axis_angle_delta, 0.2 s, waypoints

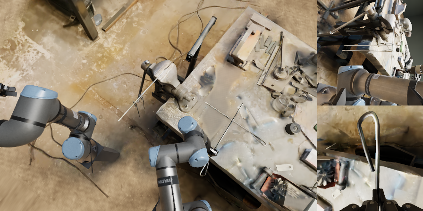R 375 -304 233, -1 -59 -81, 1 81 -59, 6. L 91 613 390, 48 -72 -50, 23 -45 86, 88. Camera 195 -110 1311, 22 15 -96, 56 -83 0

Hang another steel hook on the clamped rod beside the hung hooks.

right position: -3.6 6.0 2.0; rotation: -0.37 0.35 0.86 25.2; gripper: 0.0
left position: 0.0 0.0 0.0; rotation: -0.70 -0.39 -0.59 0.1
